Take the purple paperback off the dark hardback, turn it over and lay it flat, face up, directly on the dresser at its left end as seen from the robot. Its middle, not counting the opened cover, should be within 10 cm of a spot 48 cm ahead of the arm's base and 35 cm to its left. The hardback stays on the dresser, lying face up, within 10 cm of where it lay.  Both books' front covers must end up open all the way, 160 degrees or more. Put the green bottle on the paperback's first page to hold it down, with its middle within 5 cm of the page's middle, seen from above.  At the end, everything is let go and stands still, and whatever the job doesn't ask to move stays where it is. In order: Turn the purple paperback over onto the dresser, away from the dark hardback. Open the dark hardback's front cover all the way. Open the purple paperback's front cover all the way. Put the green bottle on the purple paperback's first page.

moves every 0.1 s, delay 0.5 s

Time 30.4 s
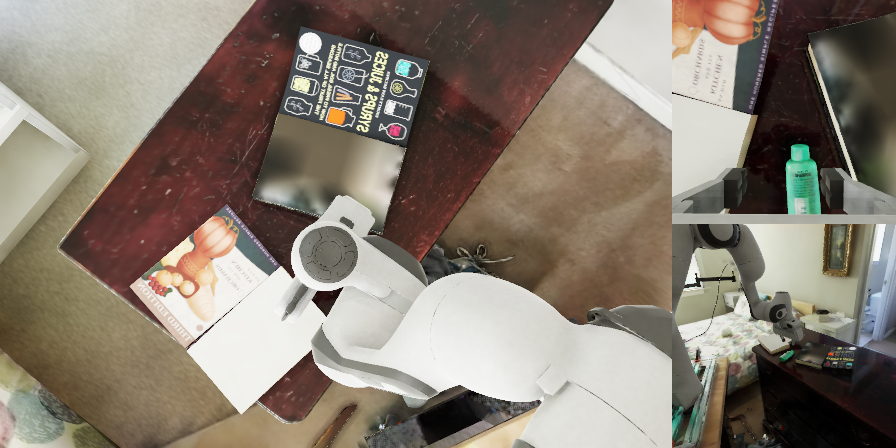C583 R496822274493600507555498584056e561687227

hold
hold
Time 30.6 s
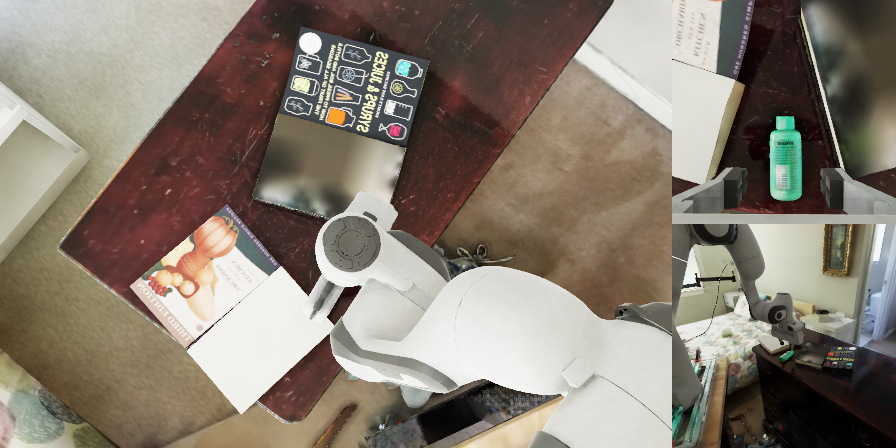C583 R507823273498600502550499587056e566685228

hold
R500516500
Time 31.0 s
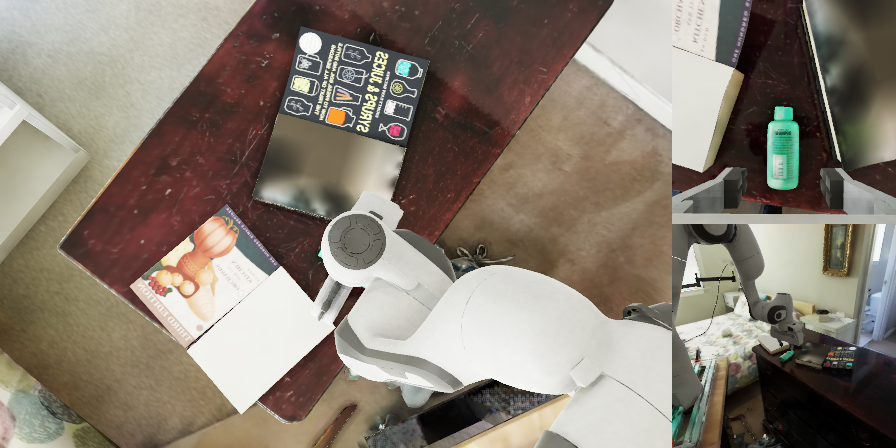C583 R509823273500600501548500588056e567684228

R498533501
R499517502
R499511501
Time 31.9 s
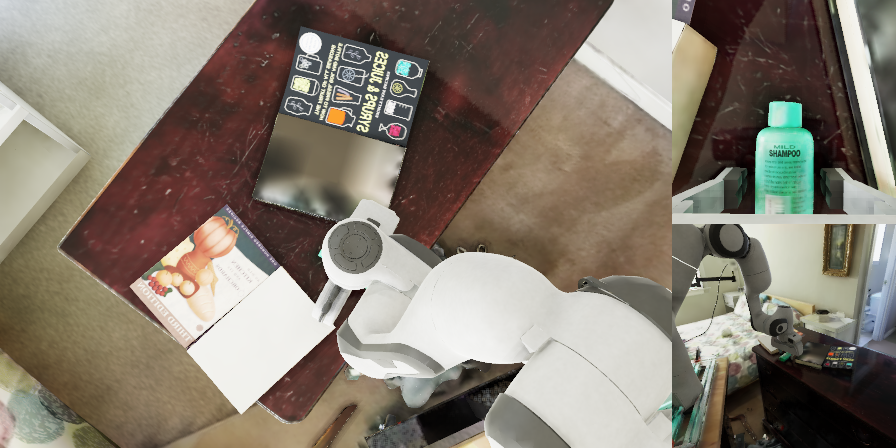C583 R509839272500600500548500588049e560694235

R500488500
R500476500
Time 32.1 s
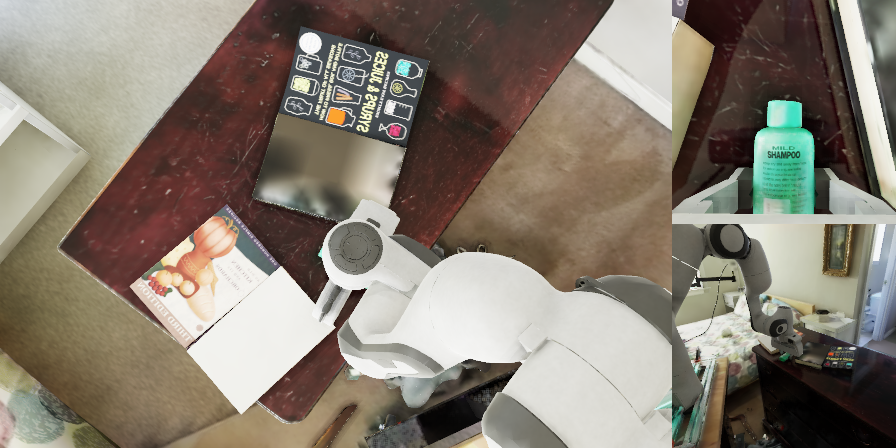C583 R509839272500600501548500588039e559695235

R501468499
R501470499
R501486498
R501496499
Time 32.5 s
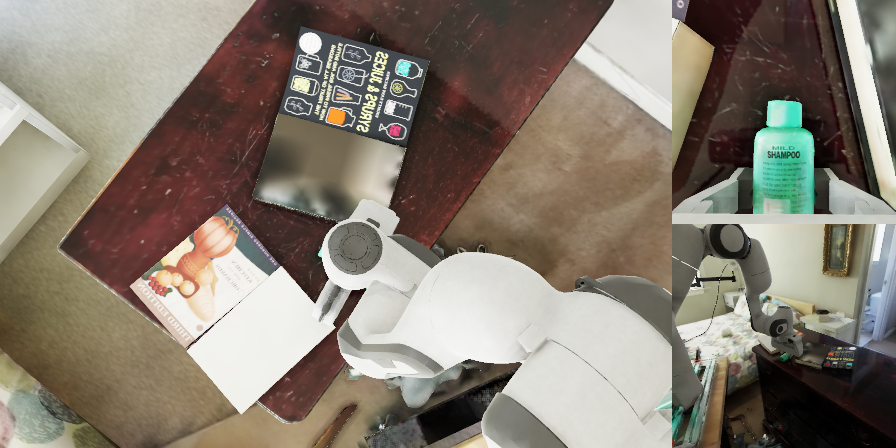C583 R509839273500600501548499588039e560694235

R501502499
hold
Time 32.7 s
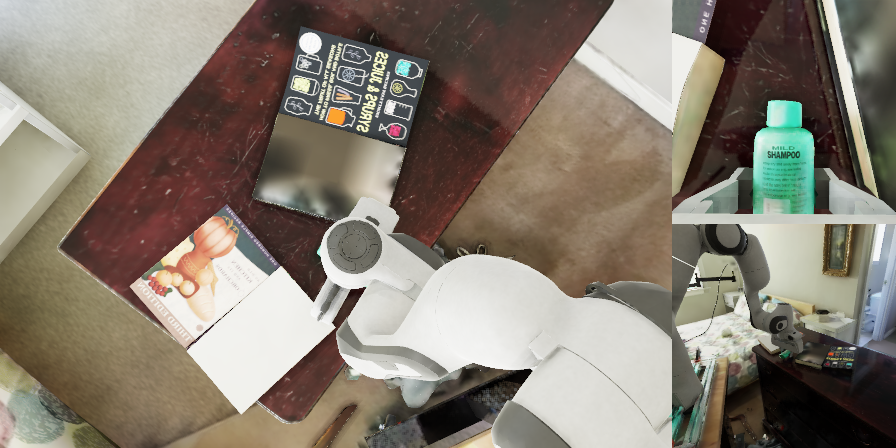C583 R508833273500600501548499588039e562691233

hold
hold
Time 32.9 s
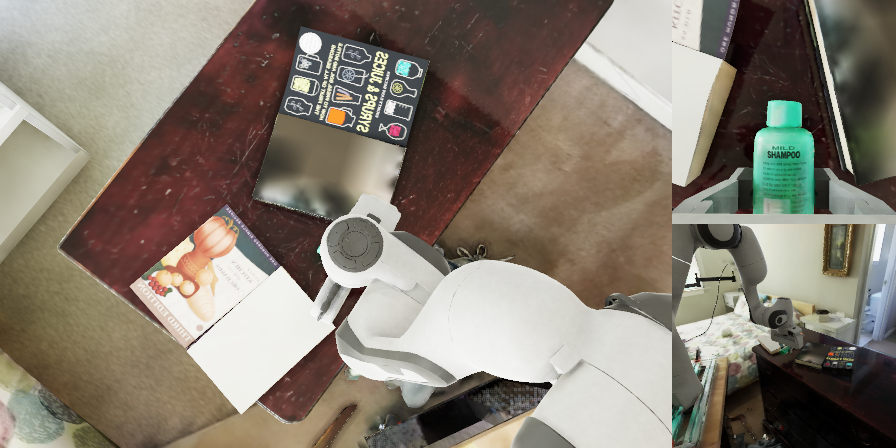C583 R508828273500600501548499588039e564687231

R486498489
R473496478
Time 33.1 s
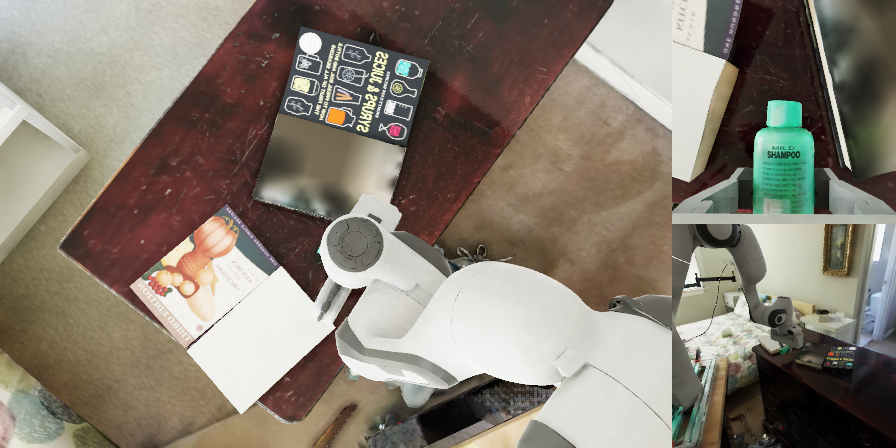C583 R509827273500600501548499588039e565687230

R459496466
R457499464
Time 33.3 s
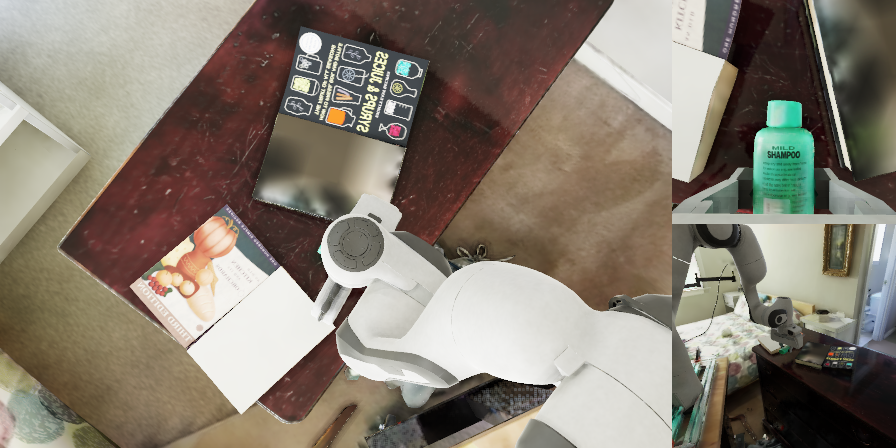C583 R509827273500600501548499588039e565687230

R456501465
R456502465
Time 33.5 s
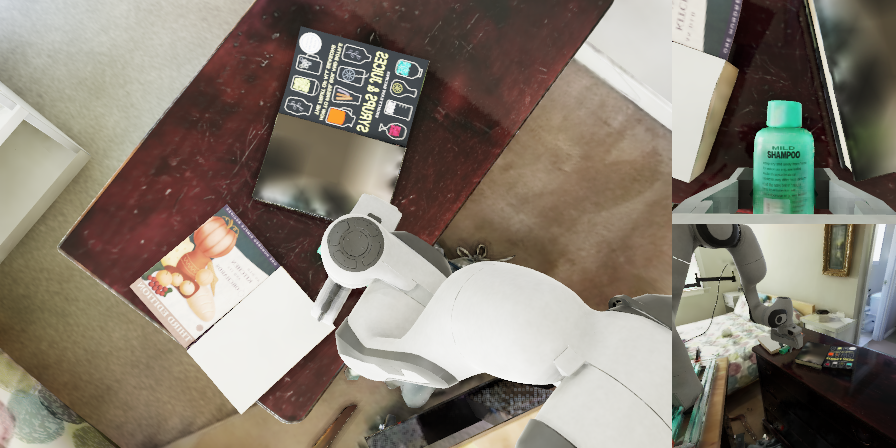C583 R508827272500600501548499588039e564687230

R458500467
R460500469
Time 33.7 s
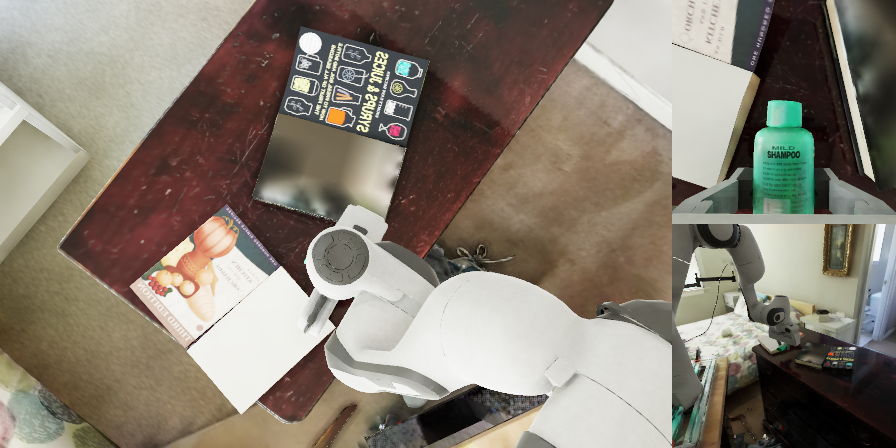C583 R501826266499600501548500588039e562687228

R475509482
R488518492
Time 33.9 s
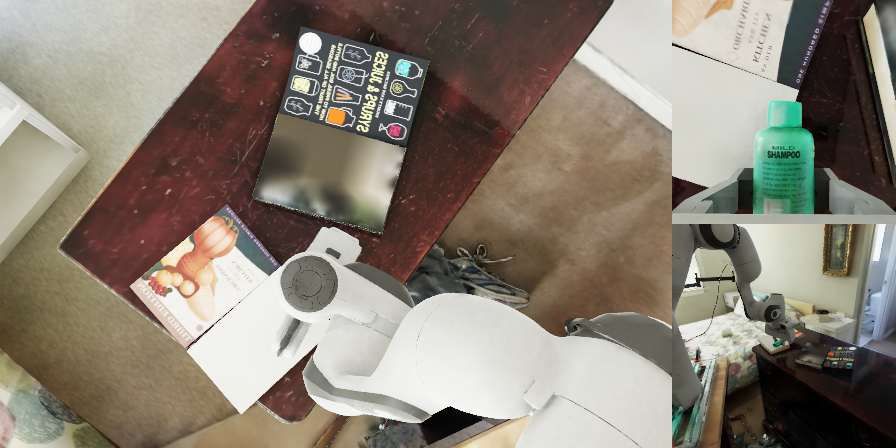C583 R494826260499600501548500588039e559687225

R499519501
R499512501
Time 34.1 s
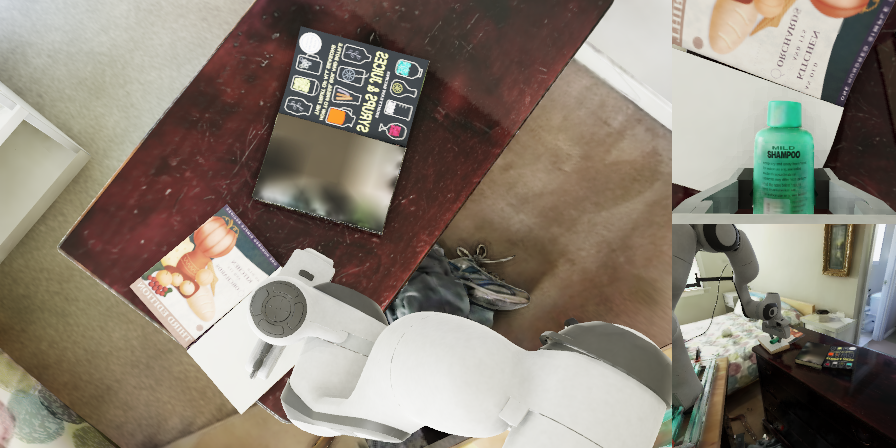C583 R485826253499600501548500588039e555689223

R499503499501500500519
R500500500501500500519
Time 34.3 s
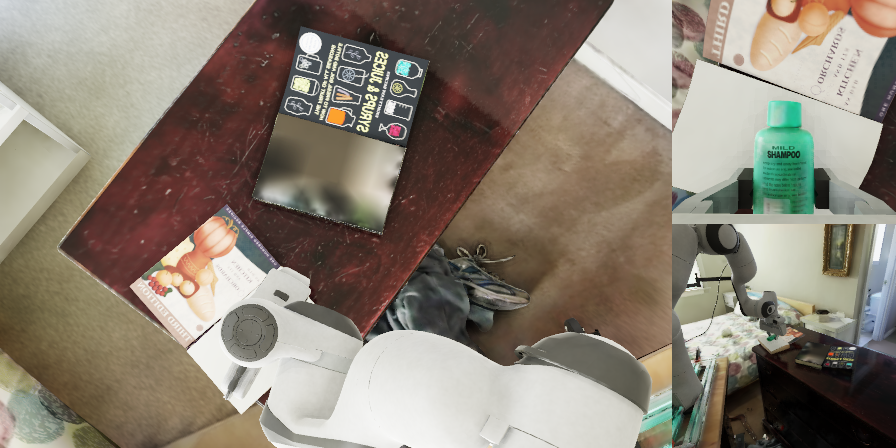C583 R475826245499600501548500588039e550691220

R500500501501500500516
hold
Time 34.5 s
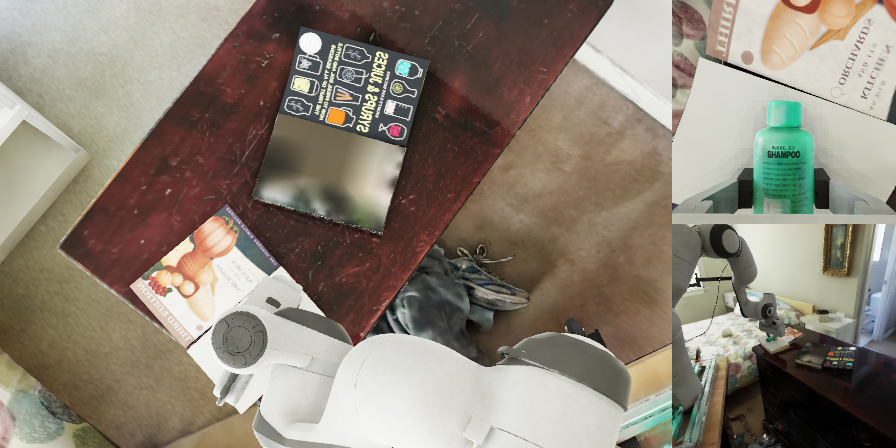C583 R474831244500600500548500588039e548694220

hold
hold
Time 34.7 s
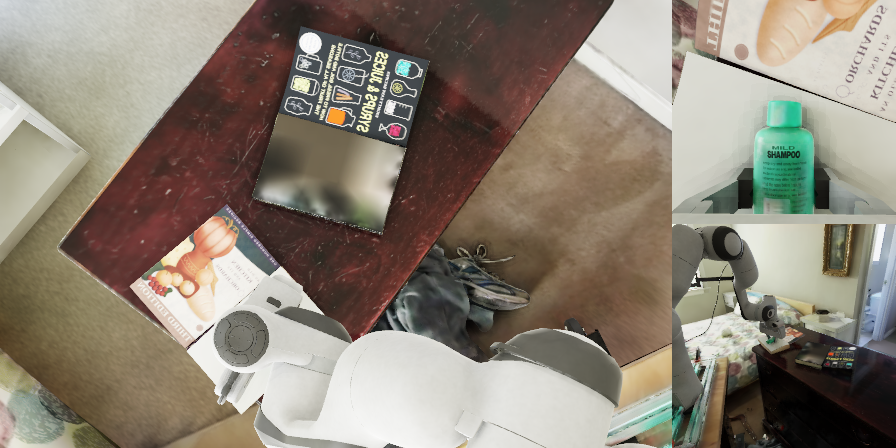C583 R473832244500600500548500588040e546696221

hold
hold
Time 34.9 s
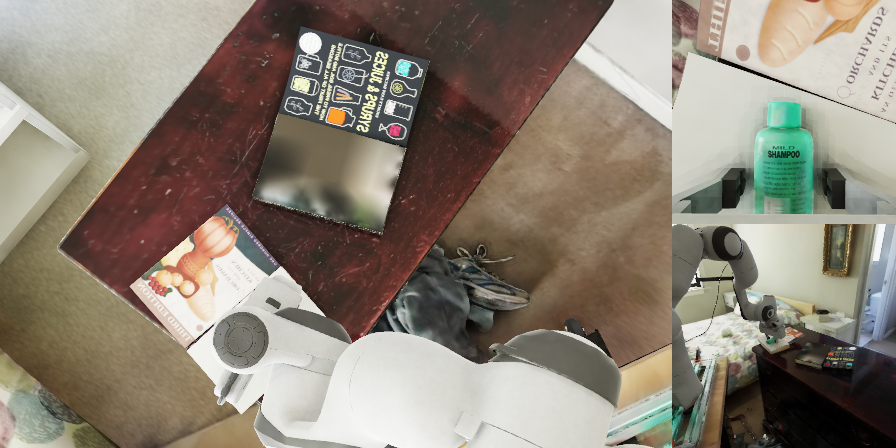C583 R473832244499600501548500588058e546696221

R501482500
R500464500
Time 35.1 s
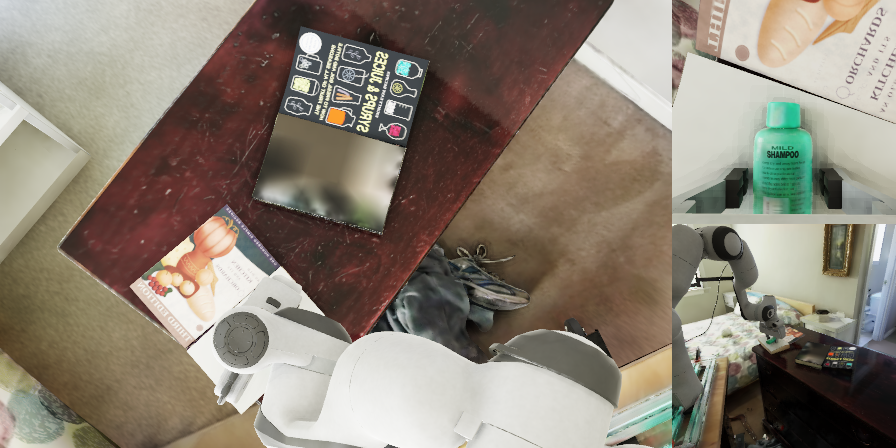C583 R473832244499600501548500588054e546696221

R509451504499500500524
R516454507499500500524
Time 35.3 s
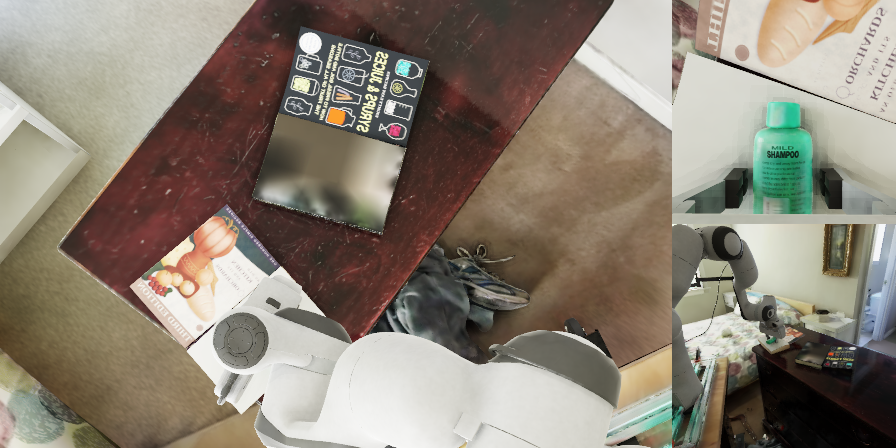C583 R473833244500600501548499588055e546696220

R535462519499500500512
R546464525
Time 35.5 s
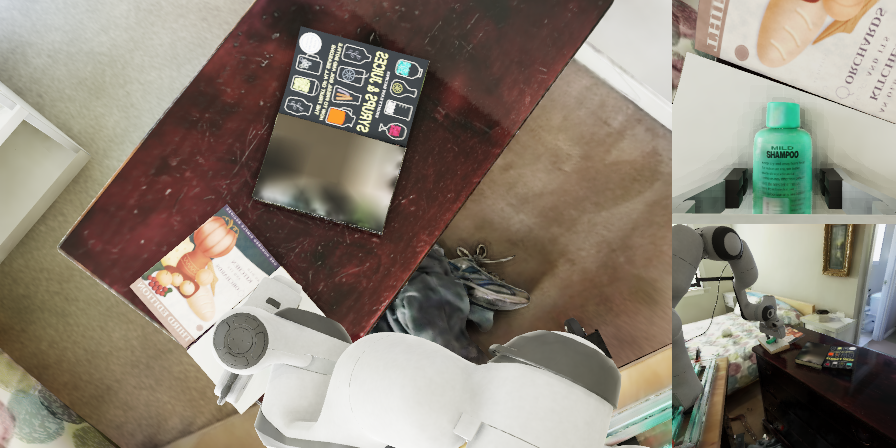C583 R473833244500600501548499588055e546696220

R553463529
R551463528
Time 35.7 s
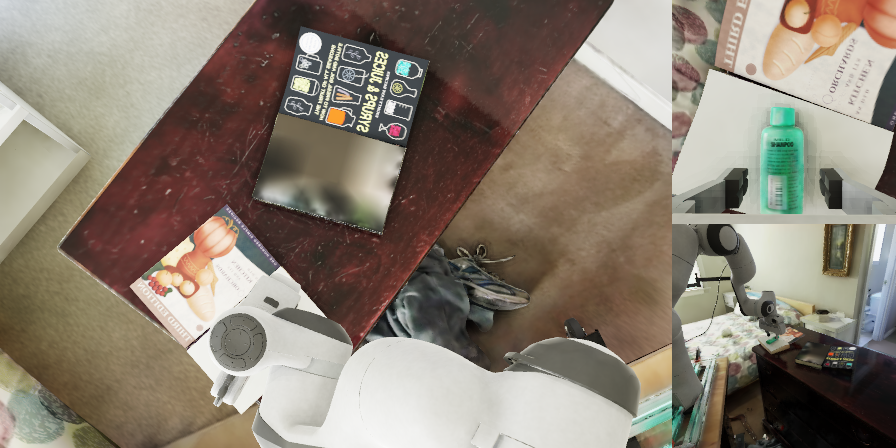C583 R473823244499600502548499588060e551690218

R539471520
R530478516
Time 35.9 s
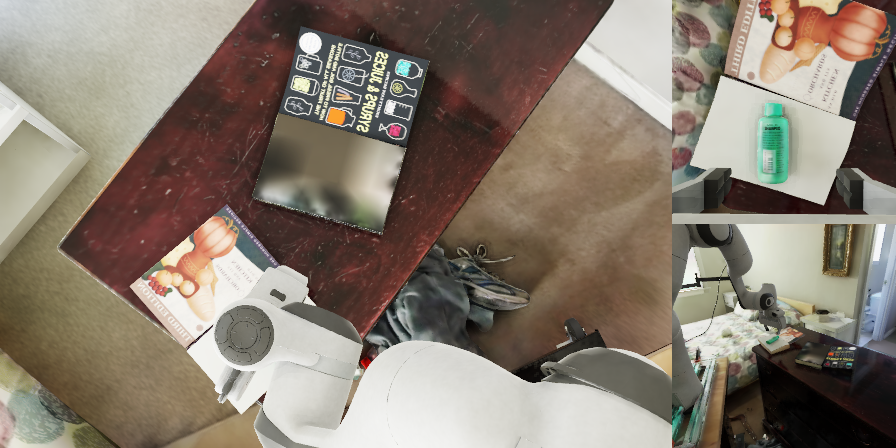C583 R478814247499600502549499587080e558684216

R514491506
R504498501
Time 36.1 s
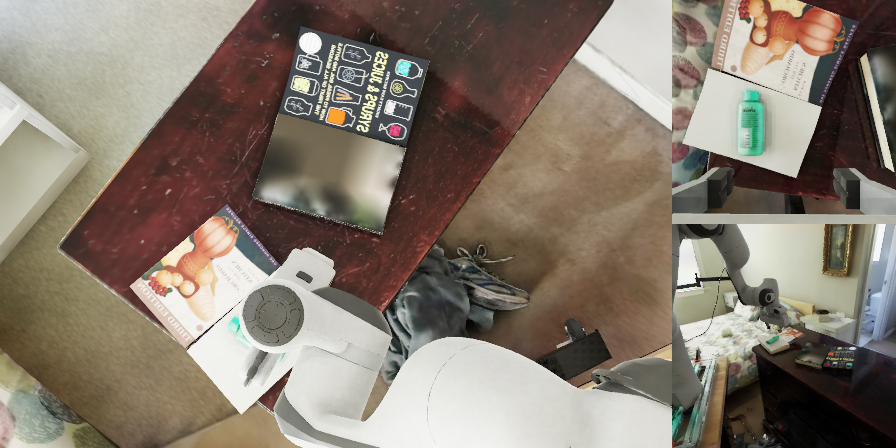C583 R488806253499600502549499587076e566678214

R498501498
hold
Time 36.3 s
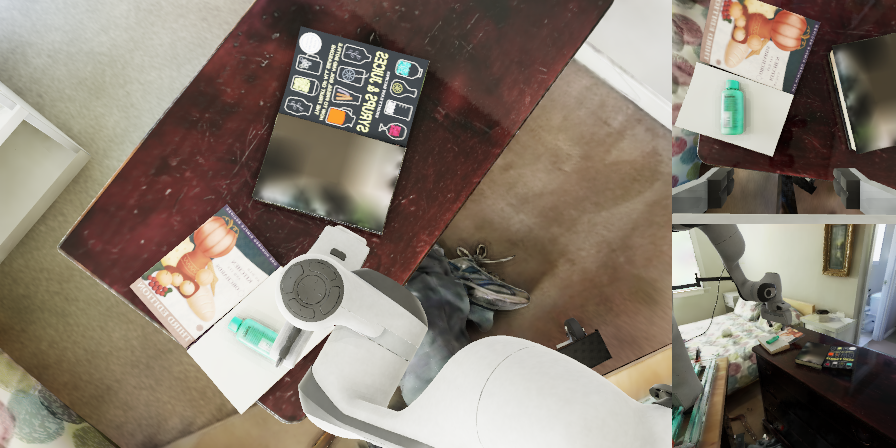C583 R496800258499600502549499587076e572674212

hold
hold
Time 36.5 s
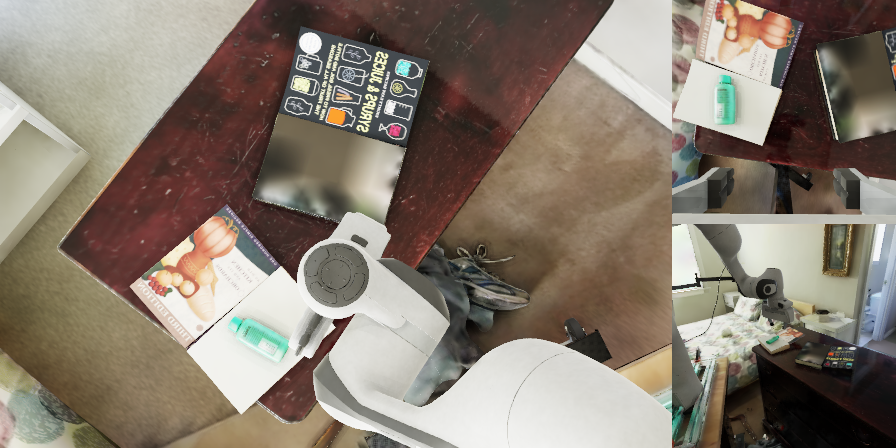C583 R503795262499600502549499587076e578671209

hold
hold
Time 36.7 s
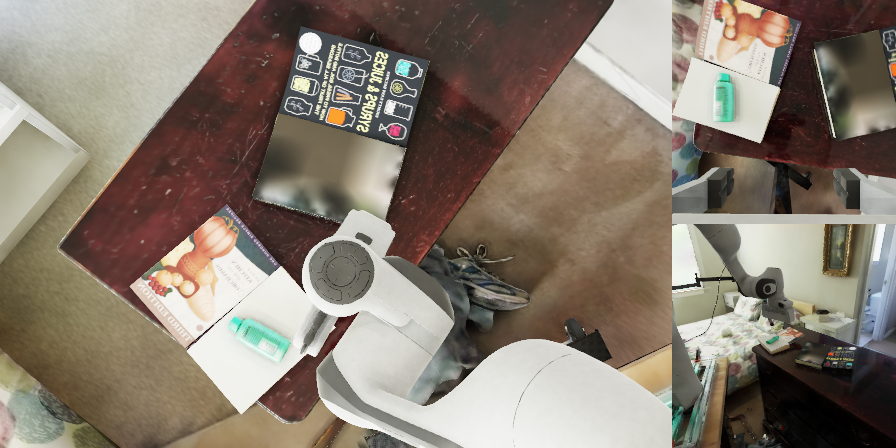C583 R504795262499600501548499588076e578671208

hold
hold
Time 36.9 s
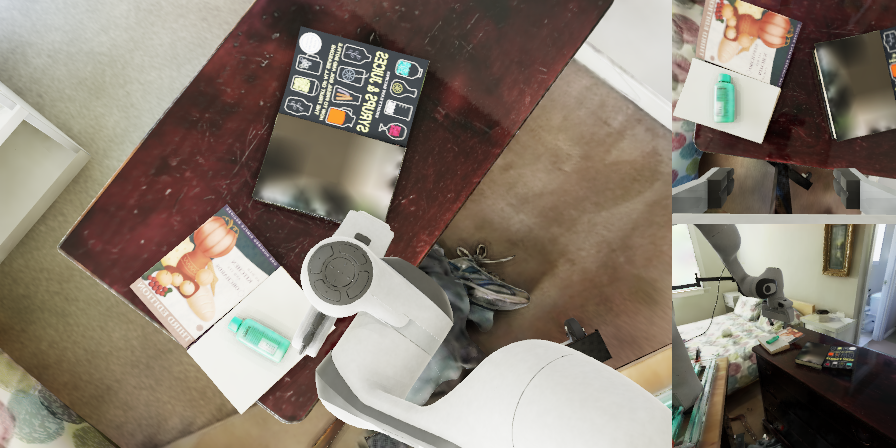C583 R503795262499600501548499588076e578671208

hold
hold
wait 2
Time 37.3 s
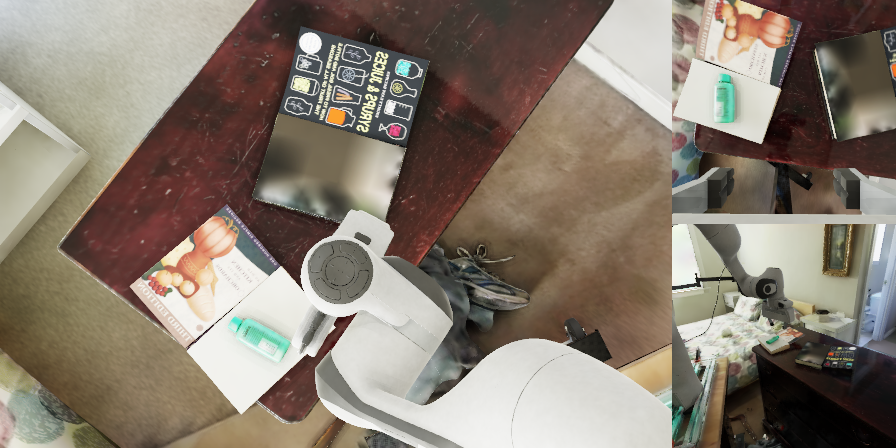C583 R503795262499600501548499588076e578671208

hold
hold
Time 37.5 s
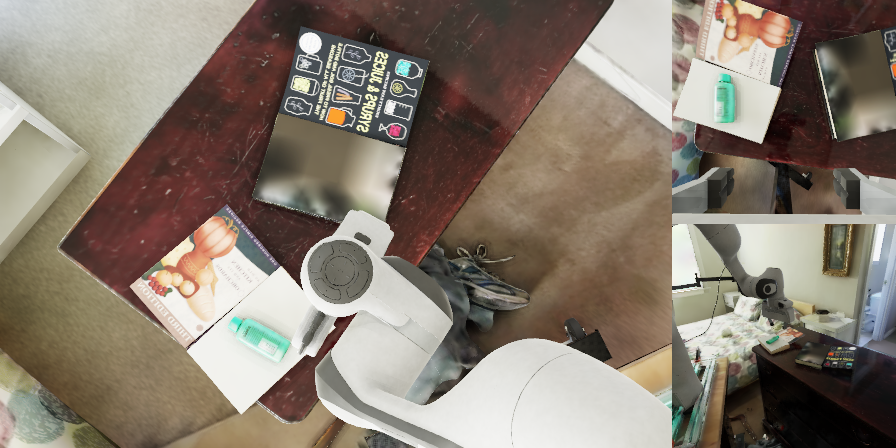C583 R503795262499600501548499588076e578671208

hold
hold
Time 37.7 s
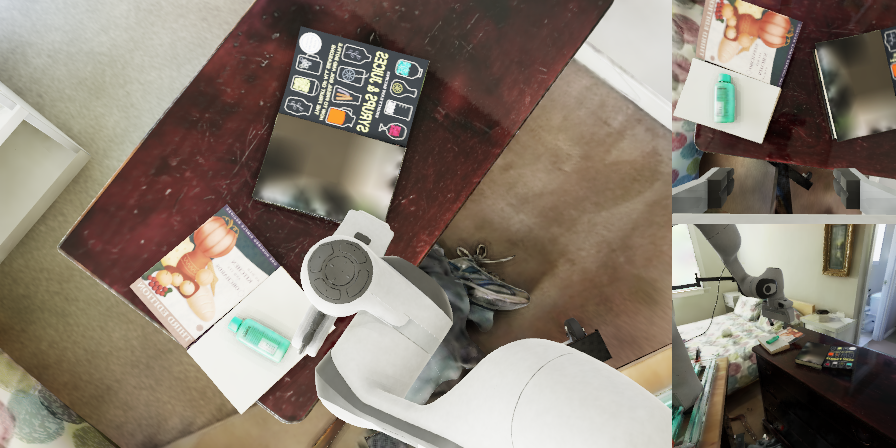C583 R503795262499600501548499588076e578671208

hold
hold
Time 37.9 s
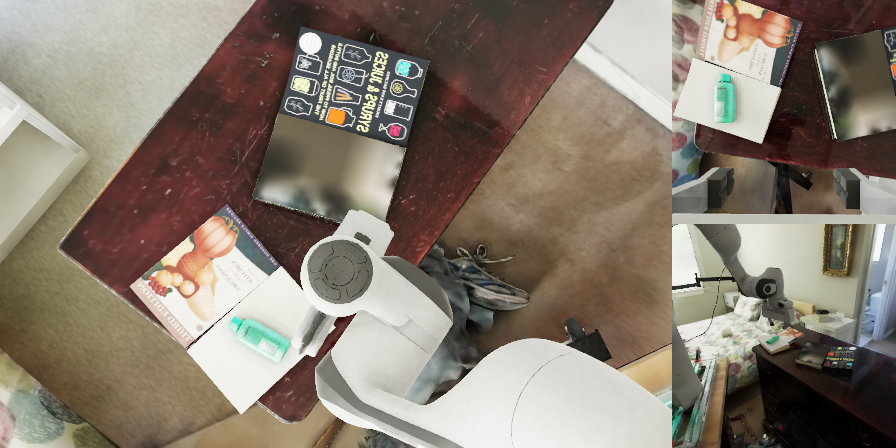C583 R503795262499600501548499588076e578671208

done
